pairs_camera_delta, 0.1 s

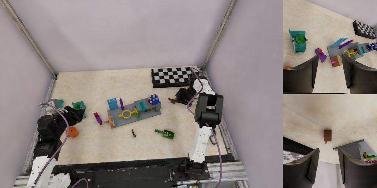R 235 29 1094, -24 46 85, -41 75 -52, 47. L -328 90 845, 16 -64 75, 88 -25 -40, 58. Camera 983, 0 -56 -83

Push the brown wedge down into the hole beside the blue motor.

R: position x=-2 y=+4 z=+8 rotation rx=+0.0 ry=-0.2 rz=-0.1 grip=+1 | L: position x=+0 y=+0 z=+0 rotation rx=-0.1 ry=+0.0 rz=+0.1 grip=+1
